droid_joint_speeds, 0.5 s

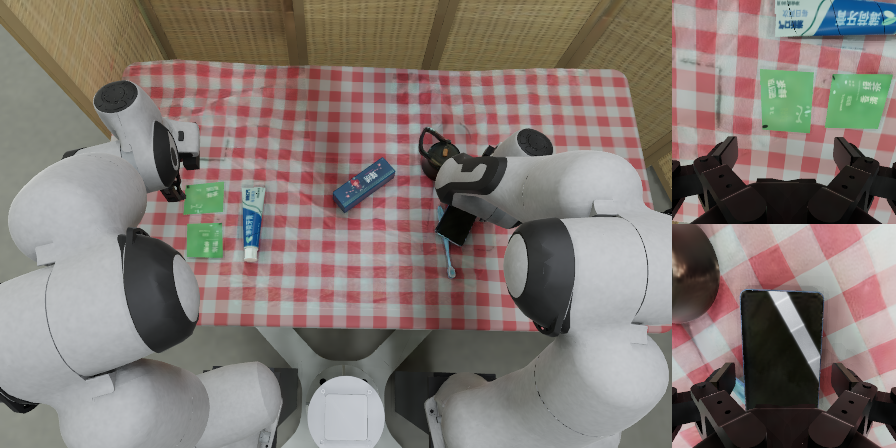R joints 4 18 -6 -143 21 158 -38, 455 -269 28, -2 11 -99, -49 -87 -8, 85. L joints 19 6 -1 -138 0 144 56, 473 400 133, 0 0 -100, -99 -12 0, 85. Camera 69 42 1092, 30 1 -95, 3 -100 0

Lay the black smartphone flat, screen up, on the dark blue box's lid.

[-0.02, 0.02, 0.02, 0.00, 0.01, 0.02, -0.01, 0.00, 0.00, 0.00, 0.00, 0.00, 0.00, 0.00, 0.00, 0.00]
